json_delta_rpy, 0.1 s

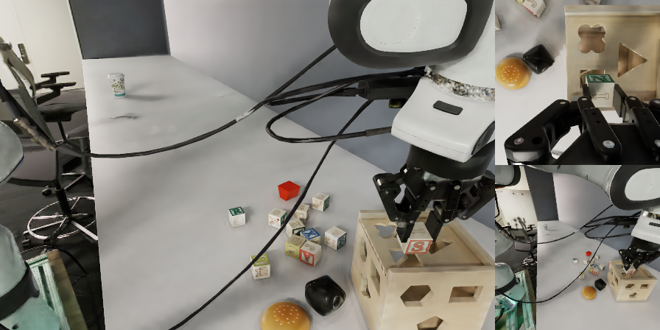R 483 -415 183, 13 15 -98, 79 -61 1, 30. Camera 110 -574 458, 52 73 -45, 81 -59 -4

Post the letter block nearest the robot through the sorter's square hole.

{"arm": {"position": {"x": 0.0, "y": 0.1, "z": -2.7}, "grip": 0.00}}
